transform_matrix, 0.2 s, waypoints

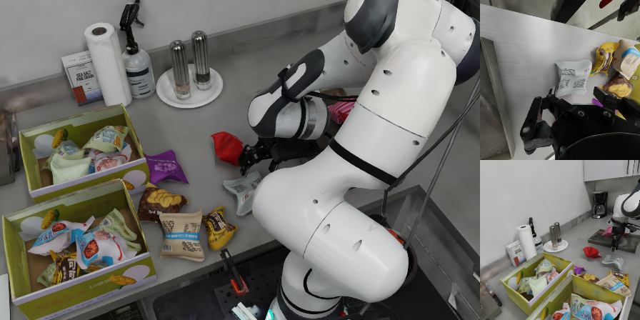R 424 -90 89, -2 33 -94, -5 94 33, 87. Camera -301 267 1103, 59 -25 -76, -40 -92 -1
matrix: -0.999 -0.045 -0.019 0.424 -0.049 0.942 0.332 -0.090 0.003 0.333 -0.943 0.089; gripper: 0.087

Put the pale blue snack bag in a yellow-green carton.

matrix: -0.999 -0.042 -0.018 0.425 -0.046 0.942 0.332 -0.089 0.003 0.332 -0.943 0.086
